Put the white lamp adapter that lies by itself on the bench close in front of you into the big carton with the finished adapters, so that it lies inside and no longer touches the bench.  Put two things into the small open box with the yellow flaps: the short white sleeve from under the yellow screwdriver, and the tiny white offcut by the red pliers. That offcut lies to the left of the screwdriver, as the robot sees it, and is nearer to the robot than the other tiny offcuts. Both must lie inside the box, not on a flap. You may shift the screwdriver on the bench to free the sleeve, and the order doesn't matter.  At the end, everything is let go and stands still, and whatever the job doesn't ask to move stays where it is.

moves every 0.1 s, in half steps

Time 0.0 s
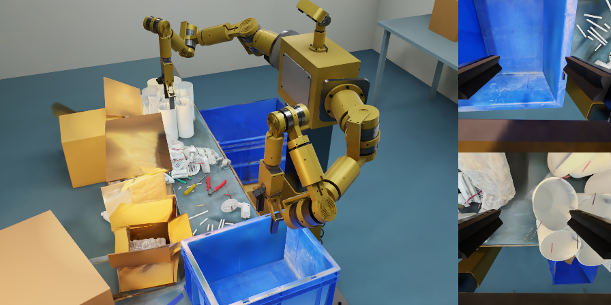C535 R435783760500600501469499595092e454731804 L535769543497600502464497593091e568724509

R505504481499496497500e498502489
R522510427491486490500e494504459
R544516367485476484500e491504424
R566516326483468481500e491498392
R585510308485462482500e496488373
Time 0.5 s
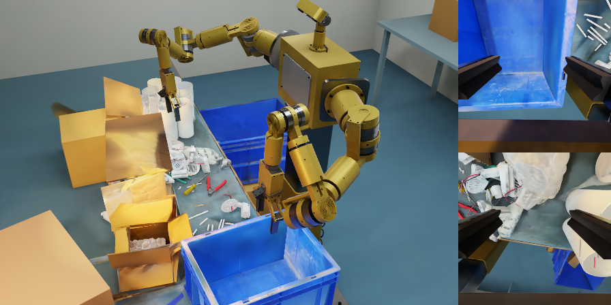C535 R445788731511599493453511588092e453731790 L535769543497600502464497593091e568724509

R593502315488460485500e502476367
R588498343493466489500e511468378
R574498380498474495500e512470402
R548496428498482499500e510478438
R521494472498492499500e505490474
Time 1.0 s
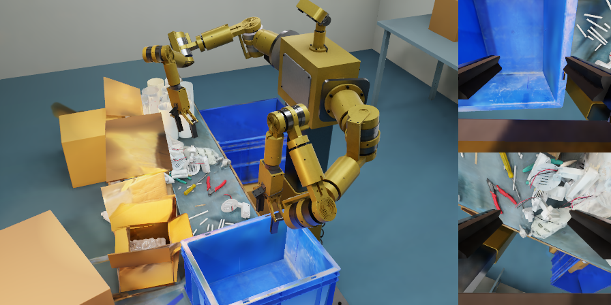C535 R462788700519598492436518574092e455726765 L535769543497600502464497593091e568724509

R507496494
R503498499
R503498499
R503498499
hold
R503512475500496500500e506502483
R504550420498490506500e520508446
R508594367494484515500e543514407
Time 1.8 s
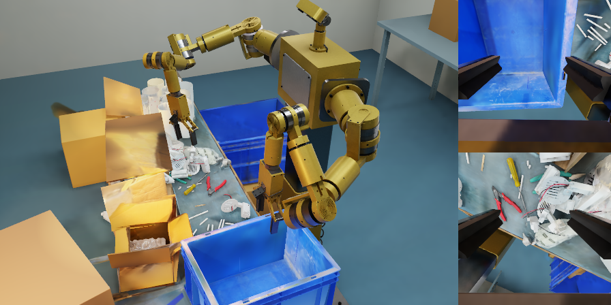C535 R461793692517598491433518572092e457726760 L535769543497600502464497593091e568724509

R512622345495476524500e562516384
R513622355500468530500e576512381
R510598386502468530500e574506397
R511558429501478522500e551502436
R513520471502490507500e523500472
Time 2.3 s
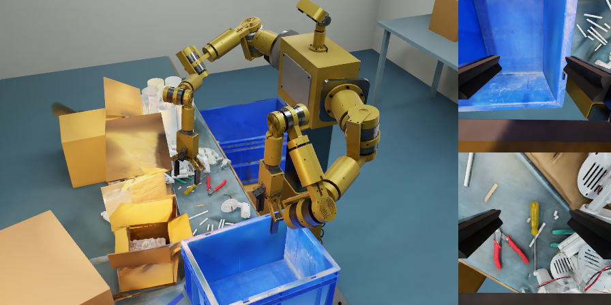C535 R461819659494599491415500553092e473728735 L535769543497600502464497593091e568724509

R507502494
hold
hold
hold
R500506500500500500460
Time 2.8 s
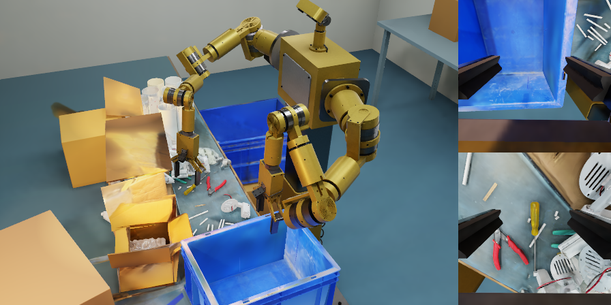C535 R461820659494599491415499553087e474728734 L535769543497600502464497593091e568724509

R501510498500500500460
R500510500500500500460
R500510500500500500470
R500512500500500500487
R500512500
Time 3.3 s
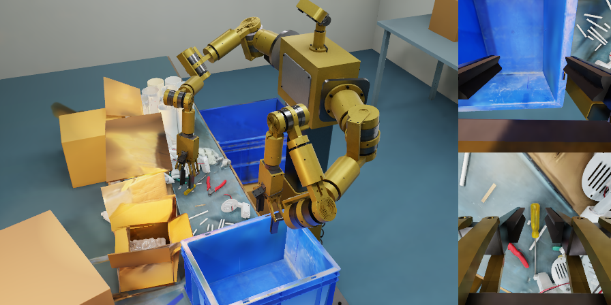C535 R461822659494599491415500553031e474730734 L535769543497600502464497593091e568724509

R500516500
R501518498
R501522498
R501524498
R500522500
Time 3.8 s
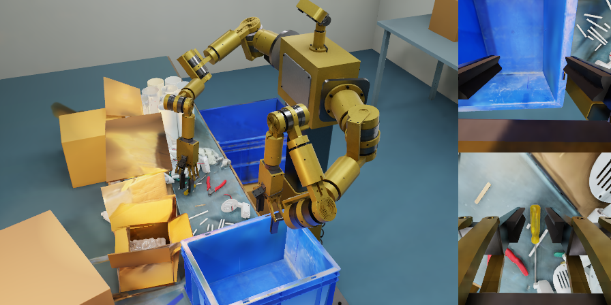C535 R460827658494599491415500553031e475731734 L535769543497600502464497593091e568724509

R500518500
R501514498
R501512498
R500506500
hold
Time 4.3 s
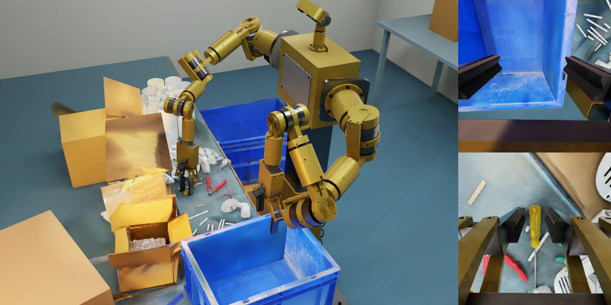C535 R460830658494599491415499553031e476732733 L535769543497600502464497593091e568724509

R500500500500500500469
R500500500500500500469
R500500500500500500482
R500500500500500500484
R500500500500500500484
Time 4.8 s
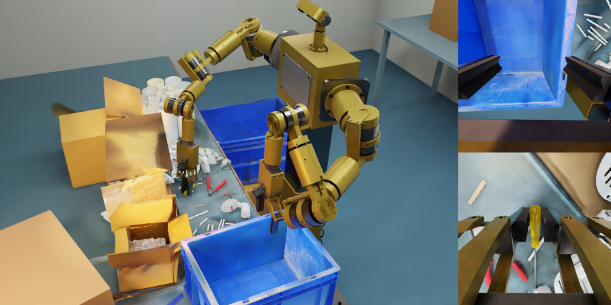C535 R460830658494599491415499553017e476733733 L535769543497600502464497593091e568724509

R500500500500500500484
R500490500494500504490
R499478497489500507490
R491488497494500504490
R488496491
R494498487
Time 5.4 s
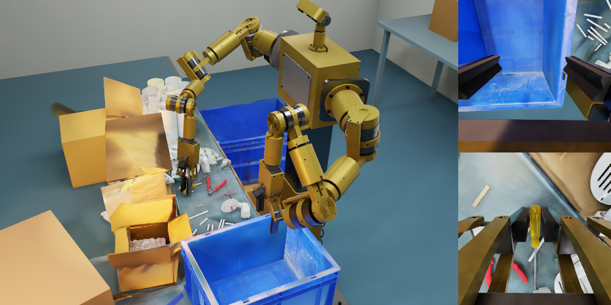C535 R460828657491599487415499553017e474734737 L535769543497600502464497593091e568724509

R496490488
R495484490
R496478492
R499476497
R499476497
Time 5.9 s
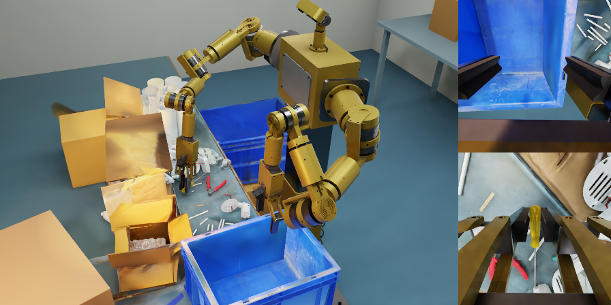C535 R459824655491599487415499553017e474731735 L535769543497600502464497593091e568724509

R499476497
R501484498
R498494499
hold
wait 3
R501500496500504500490e503500497
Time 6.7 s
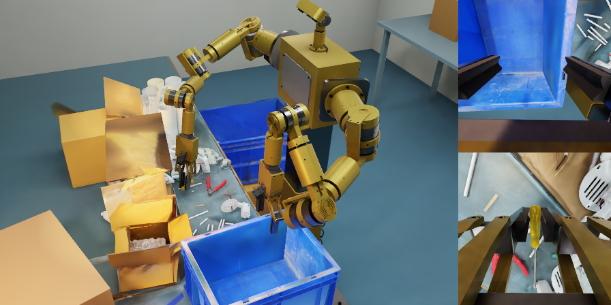C535 R458821655491599487416499553017e474730734 L535769543497600502464497593091e568724509

R507500488499518497490e510500489
R516502480498532495490e518500479
R524504475496542494490e527498472
R532506471496550494490e534498466
R536508473498552493490e542496460
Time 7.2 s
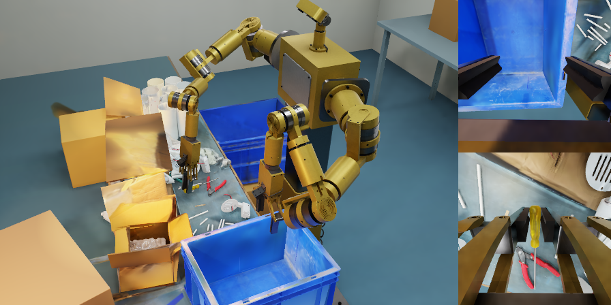C535 R462821649490599488443504582017e480729729 L535769543497600502464497593091e568724509

R541508475499550491490e544494461
R544508480500544494490e538494467
R535506485499532496490e530494475
R525504490499518496490e518498485
R510502497501506498490e510498491
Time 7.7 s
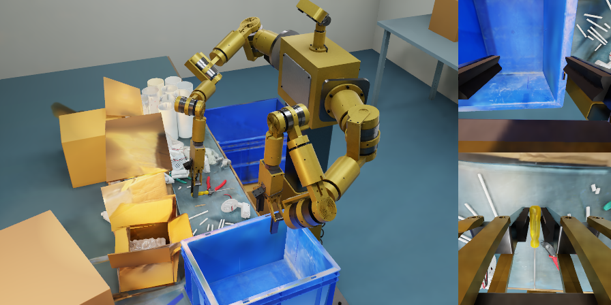C535 R469823646491599490471507595017e487728722 L535769543497600502464497593091e568724509

hold
hold
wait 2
R503510499
R502520501
R504522501
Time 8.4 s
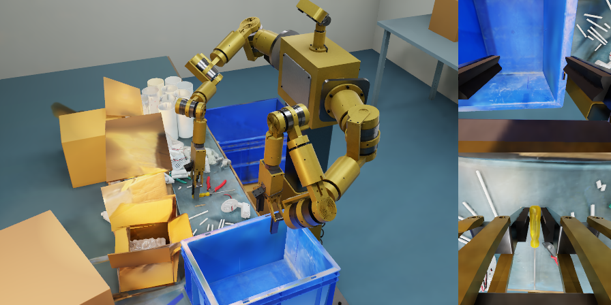C535 R470825645491599490471507596017e488729722 L535769543497600502464497593091e568724509

R504522501
R503518503
R501514503
R502512501
R502512501
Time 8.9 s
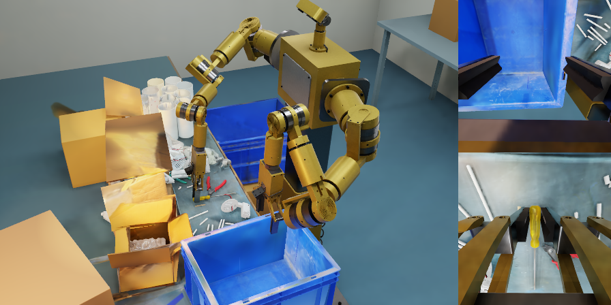C535 R471829645491599490472507596017e489731722 L535769543497600502464497593091e568724509

R500508500500500500514
R499502502500500500512
R499500502500500500510
hold
hold
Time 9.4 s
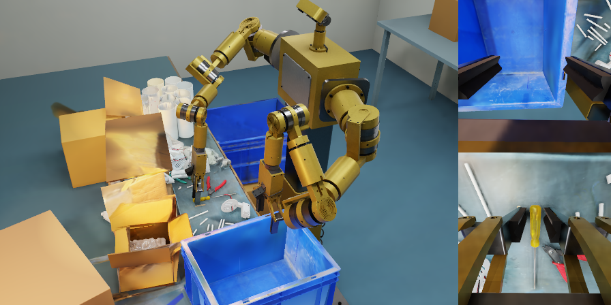C535 R471830645491599490471507596027e489731722 L535769543497600502464497593091e568724509

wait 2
R502490501
R501480503
R499476502
R501476503
R502474501
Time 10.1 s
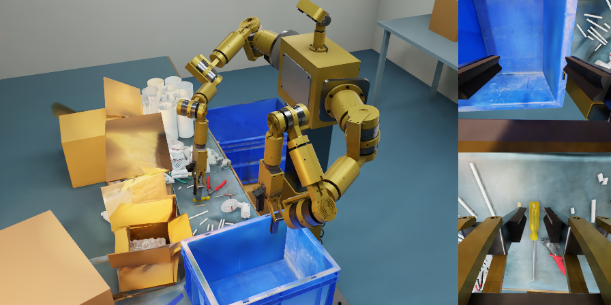C535 R472825647492599490471507596027e487730723 L535769543497600502464497593091e568724509

R500474500
R499476502
R499476502
R498486499
R498496499
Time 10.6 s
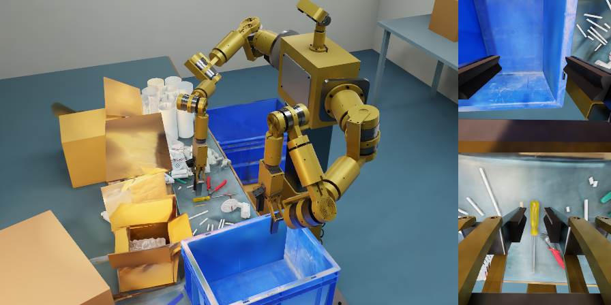C535 R472820647492599490471507595027e486729723 L535769543497600502464497593091e568724509

hold
hold
R495498509500498500500e490500509
R488498538503492499500e462508533
R485502582506482496500e434514563
R493512623513476494500e422516584
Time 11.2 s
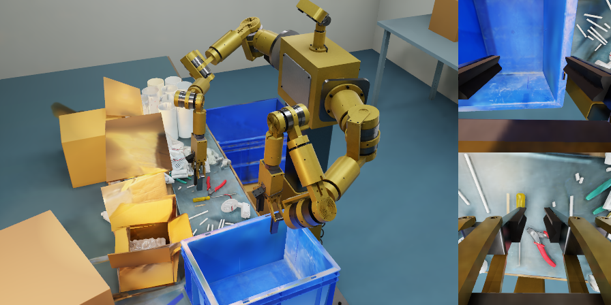C535 R473820658496600493462505592027e477731731 L535769543497600502464497593091e568724509

R500520639517478494500e431510583
R503518603513486494500e455506558
R496508545505494498500e481502527
R496502511
hold
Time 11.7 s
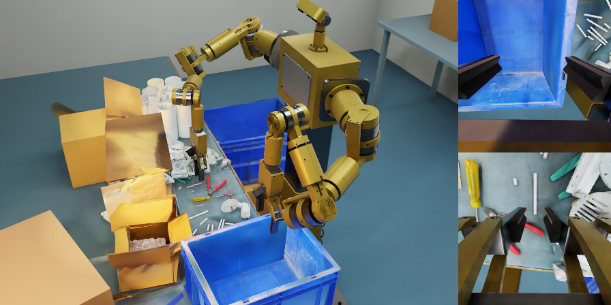C535 R473823675499600500454500589027e469732742 L535769543497600502464497593091e568724509

hold
hold
R500512500e503504497
R501532498502500501500e508514495
R500536500e511516493
R504520501e505510498
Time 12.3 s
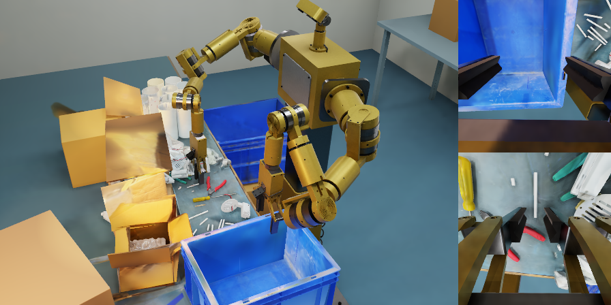C535 R473828675499600500454499589027e470734742 L535769543497600502464497593091e568724509

R502506501
hold
hold
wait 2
R502506501e503502499
R501518503502500501500e507506494
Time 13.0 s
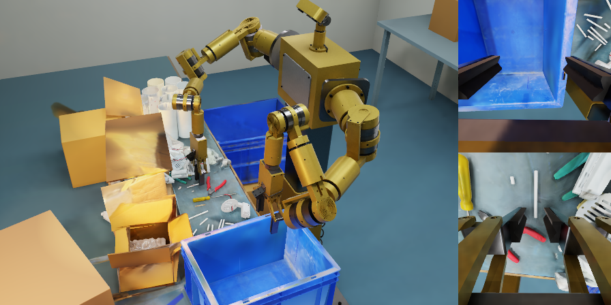C535 R473829675499600501454499589027e470734742 L535769543497600502464497593091e568724509

R501522503e509506493
R502512501e507504494
hold
hold
hold
hold
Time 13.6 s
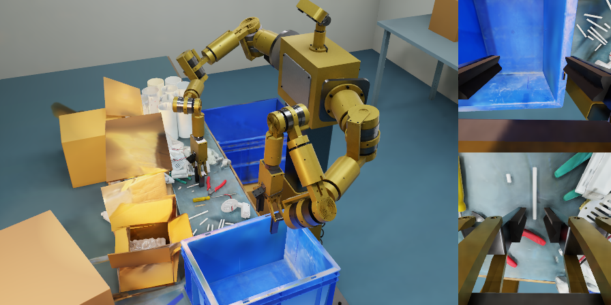C535 R473831675499600501454498589027e471735741 L535769543497600502464497593091e568724509

R500500500502500501473
R500500500502500501473
R501498496500500500485
hold
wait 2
R501490498
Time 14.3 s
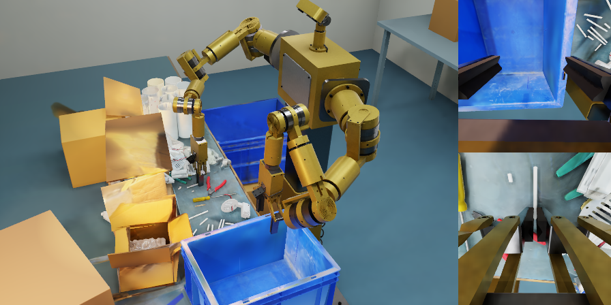C535 R473831675499600502454498589004e471735741 L535769543497600502464497593091e568724509

R501480496
R502476494
R500474494
R500476494
R502476494
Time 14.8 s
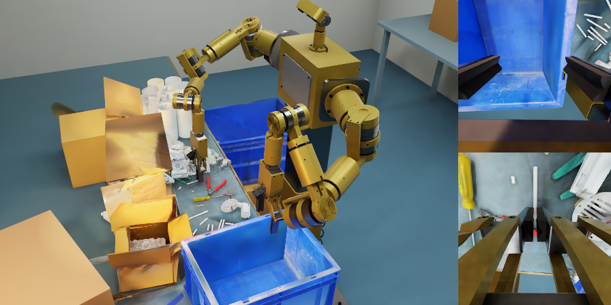C535 R473826675499600503454497588004e471732739 L535769543497600502464497593091e568724509

R502476494
R500476494
R500486494
R501494496
R503498499
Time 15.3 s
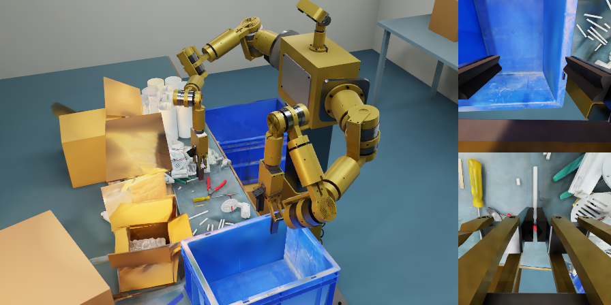C535 R474822674498600503453497588004e471730738 L535769543497600502464497593091e568724509

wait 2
R499500491492502497497e491504512
R504498465477504492497e475512538
R508490443463506484497e461520567
R511470436452508480497e453524594
R517446442446510478497e452524614
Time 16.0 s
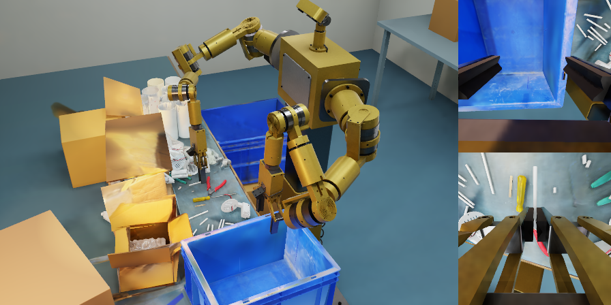C535 R478816658511595470459532585004e463734753 L535769543497600502464497593091e568724509

R518426458447512476497e456520625
R518418479453512476497e467514618
R517426495465510481497e479508597
R509454505481508489497e489502560
R498486506494504498497e496500522
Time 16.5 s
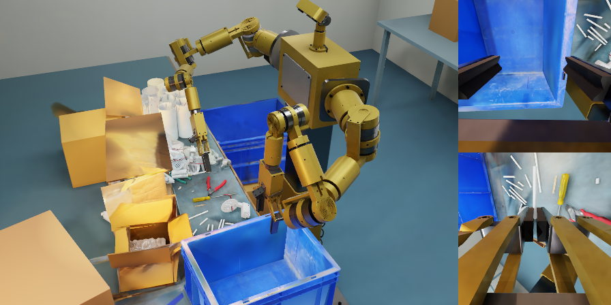C535 R484798653522577440473564572004e457737777 L535769543497600502464497593091e568724509

R497500503
hold
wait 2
L489502517504500499500e494500504
L461506565518502498500e480500514
L430510615531502496500e463502525
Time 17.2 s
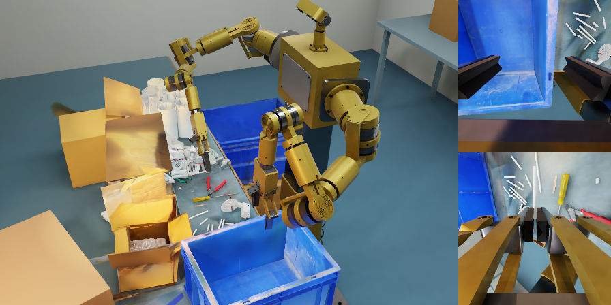C535 R484798653522577440473564572004e456737777 L531770549498600509464491593091e566724510

L409512639537498497500e453502534
L402512639535496498500e452502538
L416510612526496499500e457502535
L444506571517498500500e472502524
L480504527506500500500e490500509
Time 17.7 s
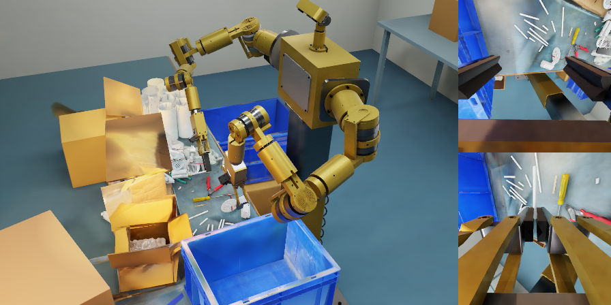C535 R484798653522577440473564572004e456737777 L509772580498593536462466586091e556724518

L498502506
hold
hold
hold
L496502505e497500501
L486506520502500501500e496498505
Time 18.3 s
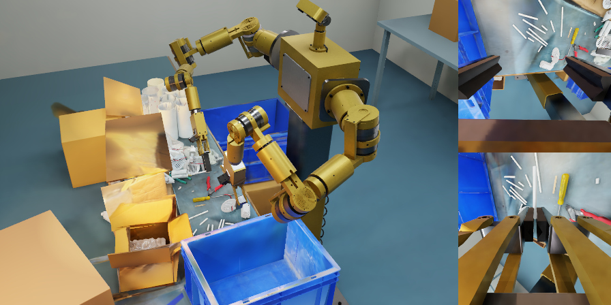C535 R484798653522577440473564572004e456737777 L508773582497593537462465586091e555724519

L474510542506500502500e493498506
L463518559509500505500e490500509
L456524573510500508500e489502513
L452528585512500507500e486500516
L448532596514500507500e482500519
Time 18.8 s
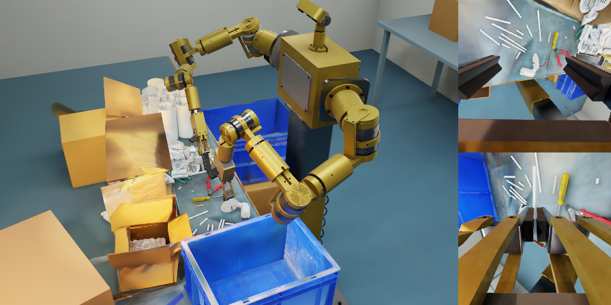C535 R484798653522577440473564572004e456737777 L495778601491588546464454581091e552724522

L449536598514500509500e482500521
L450538601513502511500e481500523
L451538599513500511500e478502524
L459540596514500509500e480502525
L465538589514502509500e480502525
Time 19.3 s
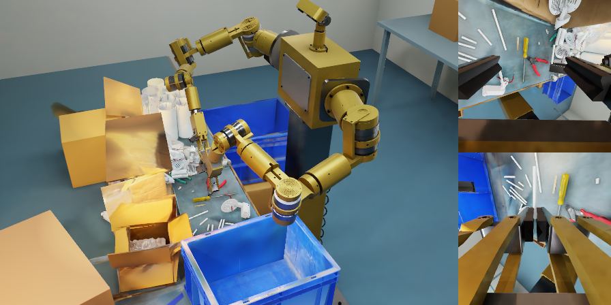C535 R484798653522577440473564572004e456737777 L482787628482579558470439573091e547724528

L471536579512502509500e483502524
L476534570510502508500e485504522
L481528559510500508500e487504519
L487522548508500507500e491502514
L492518533505502504500e491502512
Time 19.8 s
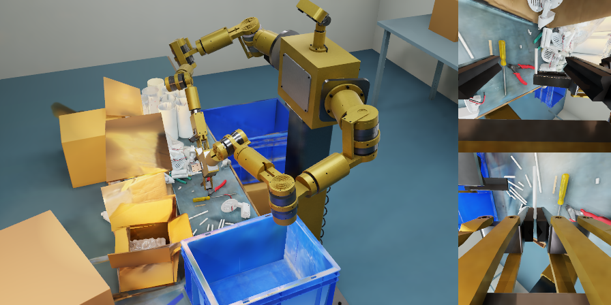C535 R484798653522577440473564572004e456737777 L475794644476572565475431568091e544724532

L497510520e495502507
L500504506e499500502
hold
hold
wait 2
L499502504501500503460
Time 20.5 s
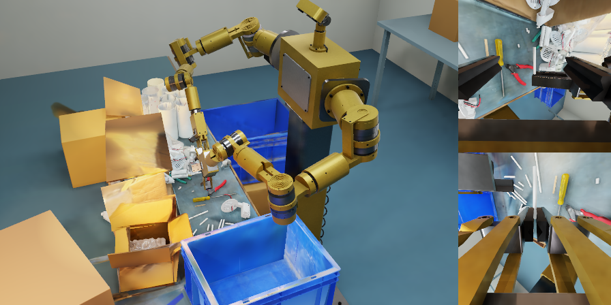C535 R484798653522577440473564572004e456737777 L475795646477571566476430567091e543725534

L496504505501500503460
L499506504500500500460
L498504506500500500470
L497506508500500500486
L495506507500500500495
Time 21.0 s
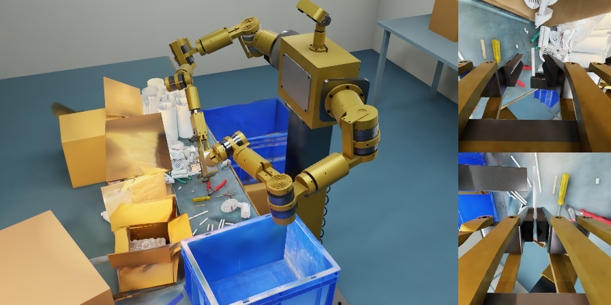C535 R484798653522577440473564572004e456737777 L474796648476571566477429567031e543726535

L497510509
L496512511
L497508508
L497506508
L497510509
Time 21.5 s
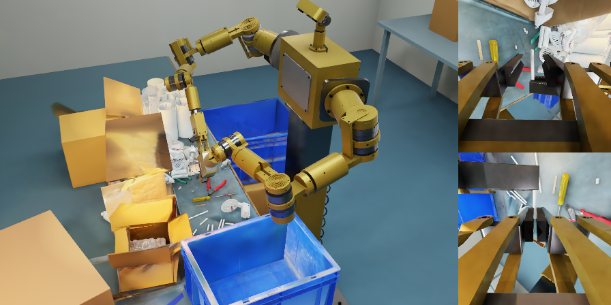C535 R484798653522577440473564572004e456737777 L473798650476571567476429567030e542727537

L498510510
L499508508
L501504504500500500470
L501500503500500500470
L500500500500500500483
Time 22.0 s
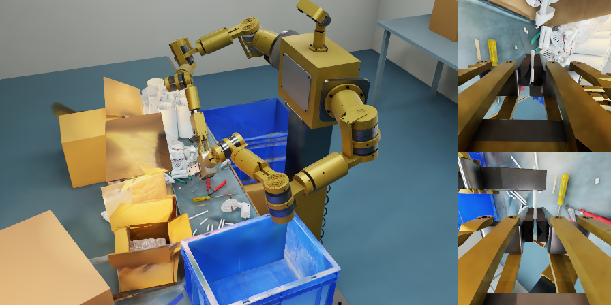C535 R484798653521577440473564572004e456737777 L473800651476571566475429566004e541727538

hold
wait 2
R500500500500500500521
R500498500500500500521
R500500500500500500516
R500500500
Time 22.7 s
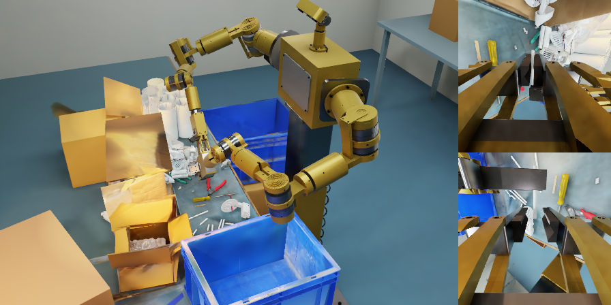C535 R484798653521577440473564572023e456737777 L473800651476571566477429567004e541727538

hold
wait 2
R497492508 L503492492
R495484513 L507484486
R492480516 L506482483
R492480516 L502482482
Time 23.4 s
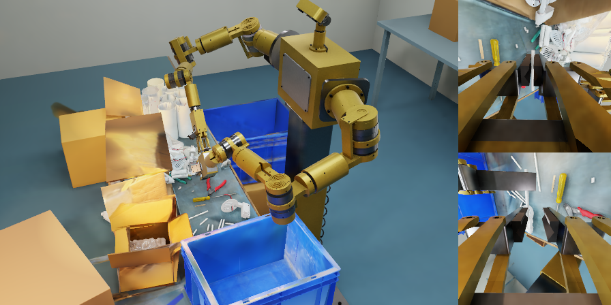C535 R484796656522577440473564572023e456736779 L474798649476571566477429567004e542727536

R495488509 L502488490
R497496503 L498494495
hold
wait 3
L498500493496502501497e497492501
L497500473485510507497e493476502
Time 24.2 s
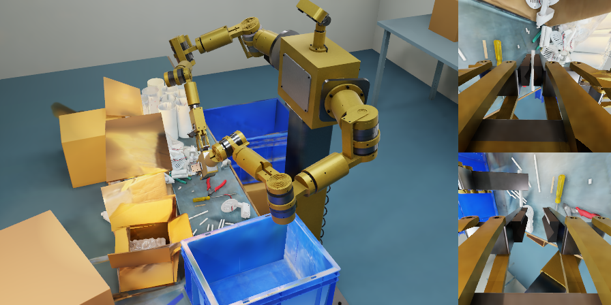C535 R483795657522577440473564572023e455735780 L474797646476573565479431569004e542723535

L492494446473520516497e490454498
L488488417463528520497e490432498
L483476389454532521497e492416499
L479458366447536521497e496404501
L479442354446536521497e502398501
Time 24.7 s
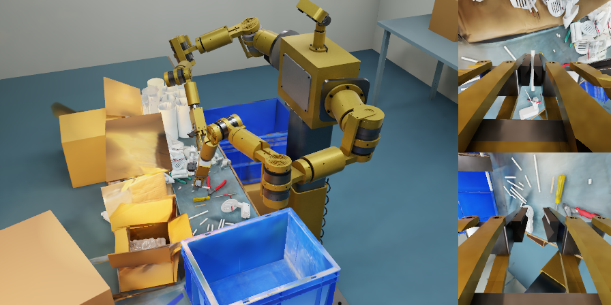C535 R483795657522577440473564572023e455735780 L472792618479590537514465593004e540705535

L486428348445534516497e511396500
L491418350449532511497e516402502
L497414363454528509497e521412501
L505420382462524505497e523426500
L506434413473516503497e519444501
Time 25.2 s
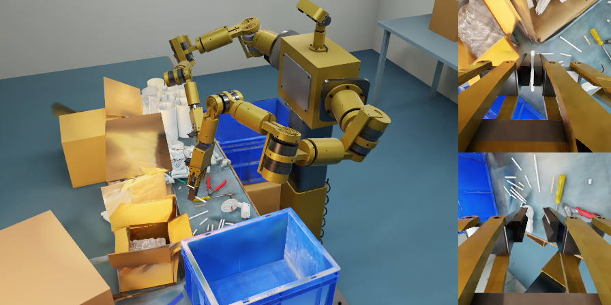C535 R483795657522577440473564572023e455735780 L473774582478597503542507590004e544683535

L504458448485508501497e513466500
L501482481494502500497e504488501
L499496497
hold
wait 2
L488506498499504502497e498504499
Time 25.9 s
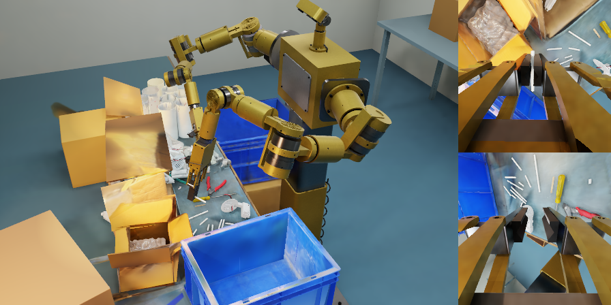C535 R483795657522577440473564572023e455735780 L473770577478597499544511589004e546680535

L460524487498510506497e493514502
L427550471494516511497e485528505
L405572452486524514497e480540508
L397584439479530516497e477548511
L398590429475534516497e477554511
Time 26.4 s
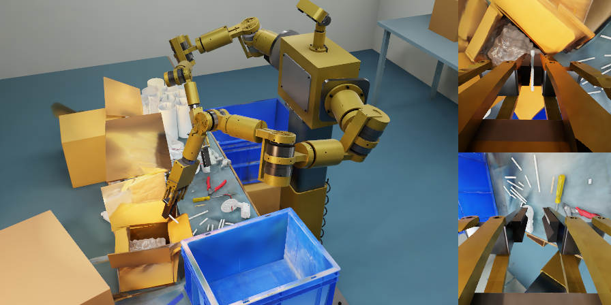C535 R483795657522577440473564572023e455735780 L449784567463593494561529574004e541688537

L412586427474536514497e479552510
L429578431472534511497e484548509
L448562445476528508497e488540509
L476540468484516503497e491526507
L492518486494504500497e497510503
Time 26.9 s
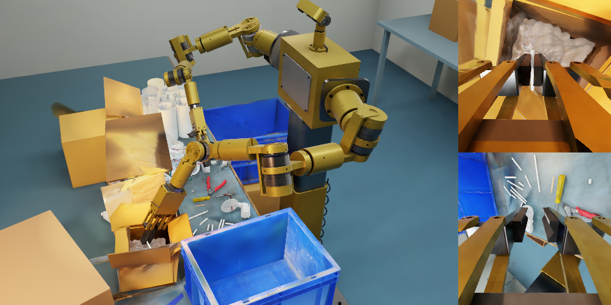C535 R483795657522577440473564572023e455735780 L434799553453588487573546550004e538698539

L498504499
hold
hold
hold
L500500500500500500515
L500500500500500500515
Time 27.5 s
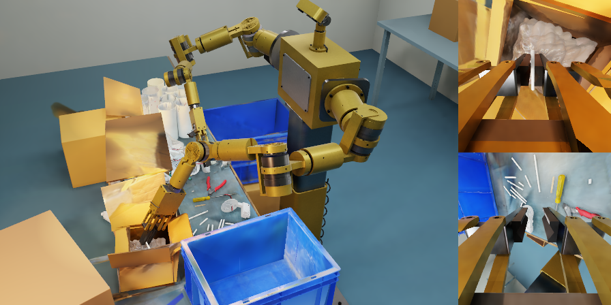C535 R483795657522577440473564572023e455735780 L433799553453587487573547550010e538698539

L500500500500500500512
hold
hold
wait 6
L516484514503504497500e507488492
L558444556511512487500e521458478
